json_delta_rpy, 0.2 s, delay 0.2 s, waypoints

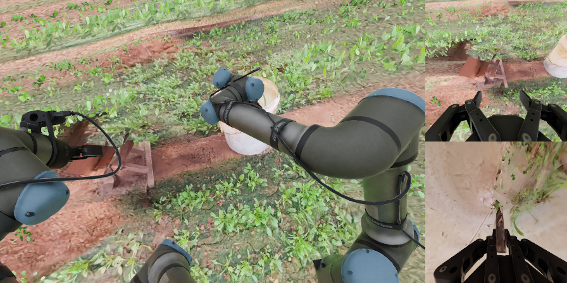R 650 -225 183, 7 -57 -82, 97 23 -7, 23. L 375 393 431, 51 1 -86, 1 -100 0, 88. Camera -6 8 909, 60 2 -80, -12 -99 -12

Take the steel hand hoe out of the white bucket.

{"right": {"position": {"x": 4.7, "y": 16.4, "z": 60.1}, "rotation": {"roll": 10.4, "pitch": -1.9, "yaw": -1.6}, "grip": 0.01}}
